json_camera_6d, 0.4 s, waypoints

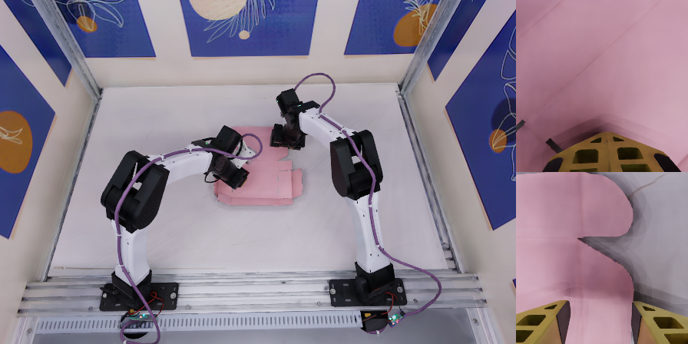R 83 -91 1143, -18 28 94, 98 12 15, 43. L -56 27 1076, 36 31 88, 73 49 -47, 0. Camera 955, 0 -51 -86
{"right": {"position": [0.083, -0.091, 1.143], "rotation": [0.075, -0.953, 0.295, 0.980, 0.125, 0.154], "gripper": 0.043}, "left": {"position": [-0.056, 0.027, 1.076], "rotation": [0.584, -0.810, 0.053, 0.729, 0.495, -0.473], "gripper": 0.000}}

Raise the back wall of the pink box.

{"right": {"position": [0.076, -0.096, 1.131], "rotation": [0.113, -0.946, 0.303, 0.931, 0.207, 0.300], "gripper": 0.043}, "left": {"position": [-0.059, 0.035, 1.082], "rotation": [0.590, -0.804, 0.076, 0.731, 0.492, -0.472], "gripper": 0.000}}
